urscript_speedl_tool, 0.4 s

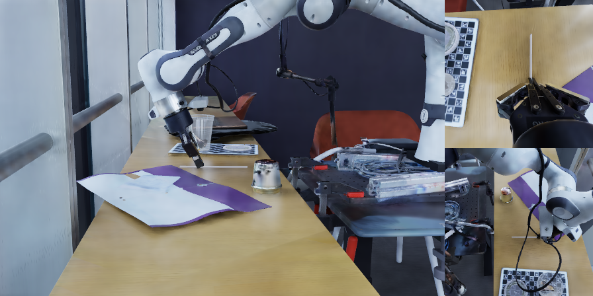R -68 307 1365, 42 91 0, 0 0 -100, 5. Camera 323, 0 19 98, 100 0 0

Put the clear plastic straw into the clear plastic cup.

speedl(in_tool([0.024, 0.000, -0.055, 0.00, 0.00, 0.00]), a=5)
rq_move(255)
